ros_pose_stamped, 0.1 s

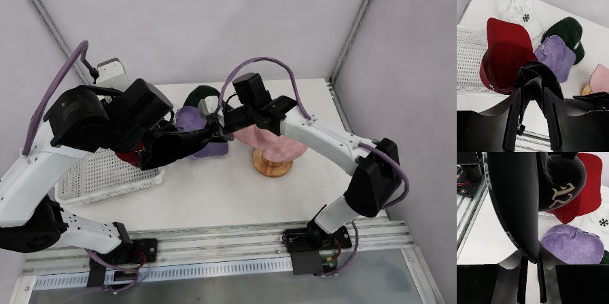R 238 37 267, -10 93 -37, 94 21 27, 10. L 217 173 380, 85 17 -49, 28 -94 17, 30. Camera -190 -9 841, 55 -3 -84, -7 -100 0
right_pose: {position: {x: 0.2380, y: 0.0370, z: 0.2671}, orientation: {x: -0.457, y: -0.688, z: -0.433, w: 0.360}}
right_gripper: {position: 0.0096}
left_pose: {position: {x: 0.2174, y: 0.1732, z: 0.3804}, orientation: {x: -0.848, y: -0.167, z: -0.503, w: 0.001}}
left_gripper: {position: 0.0299}

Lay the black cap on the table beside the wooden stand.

right_pose: {position: {x: 0.2420, y: 0.0362, z: 0.2562}, orientation: {x: -0.479, y: -0.684, z: -0.420, w: 0.356}}
right_gripper: {position: 0.0000}
left_pose: {position: {x: 0.2166, y: 0.1659, z: 0.3777}, orientation: {x: -0.855, y: -0.158, z: -0.494, w: -0.007}}
left_gripper: {position: 0.0000}
